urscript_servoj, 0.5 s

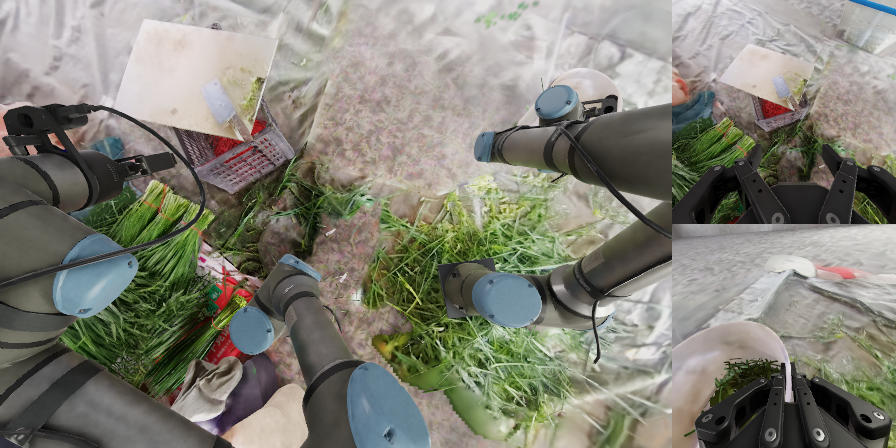R joints -102 -120 -127 -19 46 91, 406 -712 192, -10 -70 -71, -97 23 -9, 9. L joints -45 -54 -111 -84 72 40, 373 365 615, 48 2 -87, 1 -100 -1, 88. Camera 142 -17 1049, 13 11 -99, -14 -98 -13
servoj([-1.7742, -2.0881, -2.2102, -0.3242, 0.8091, 1.5867]) # right
rq_move(229) # right
servoj([-0.7833, -0.9369, -1.9315, -1.4712, 1.2623, 0.7043]) # left
rq_move(0) # left

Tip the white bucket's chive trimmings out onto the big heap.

servoj([-1.7742, -2.0551, -2.2092, -0.3577, 0.8091, 1.5867]) # right
rq_move(255) # right
